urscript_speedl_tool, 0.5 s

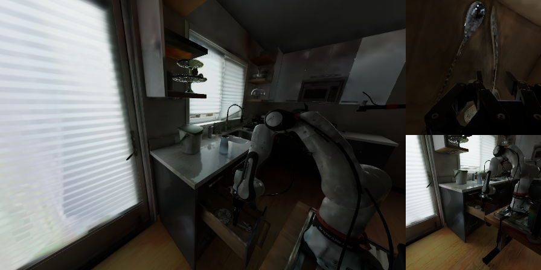R 231 744 545, -10 96 -24, -37 -26 -89, 42. Camera 469, 1 29 96, 100 -3 0

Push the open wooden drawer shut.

speedl(in_tool([0.000, -0.001, 0.000, 0.00, 0.00, 0.00]), a=5)
rq_move(122)
